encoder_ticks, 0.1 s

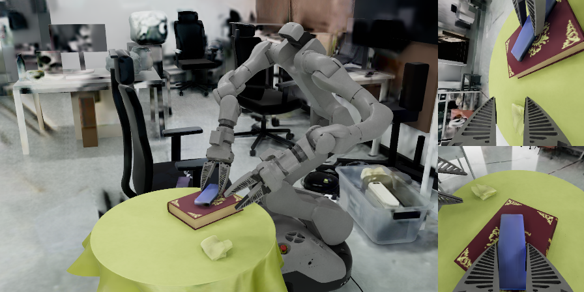R joints 11 17 -69 -60 77 -55 -33, 522 365 67, 40 49 -77, 77 -64 -1, 57. L joints 89 54 -44 -97 17 -21 -40, 510 552 115, 82 -12 -56, -57 -8 -82, 58. Camera 970 1691 748, -32 -88 -34, -94 34 0
2178,2244,1264,1368,2921,1423,1669,57,3059,2665,1547,948,2246,1808,1591,58

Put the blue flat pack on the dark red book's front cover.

2178,2242,1260,1368,2916,1429,1673,43,3059,2665,1547,948,2246,1808,1591,60
